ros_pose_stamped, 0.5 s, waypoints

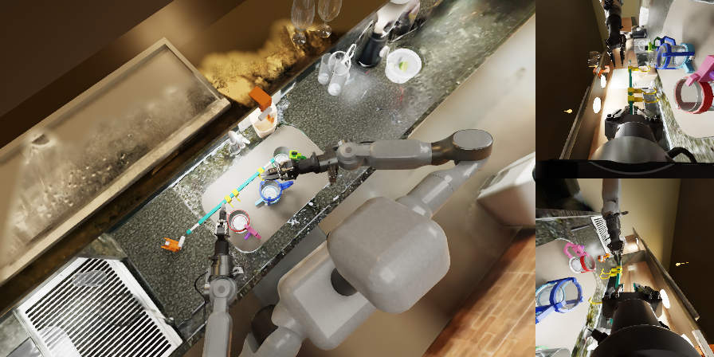R 387 -51 259, 43 89 -12, 22 2 98, 31. L 401 123 211, 79 -61 -1, 0 1 -100, 12. Camera 132 133 1272, 23 -18 -96, -62 -79 0
right_pose: {position: {x: 0.3865, y: -0.0513, z: 0.2589}, orientation: {x: 0.234, y: 0.710, z: 0.659, w: 0.088}}
right_gripper: {position: 0.0314}
left_pose: {position: {x: 0.4014, y: 0.1229, z: 0.2114}, orientation: {x: -0.312, y: 0.638, z: -0.631, w: 0.313}}
left_gripper: {position: 0.0118}

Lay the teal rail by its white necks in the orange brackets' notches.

right_pose: {position: {x: 0.3808, y: -0.0410, z: 0.2110}, orientation: {x: 0.160, y: 0.684, z: 0.696, w: 0.151}}
right_gripper: {position: 0.0318}
left_pose: {position: {x: 0.4015, y: 0.1231, z: 0.2113}, orientation: {x: -0.312, y: 0.638, z: -0.631, w: 0.312}}
left_gripper: {position: 0.0000}
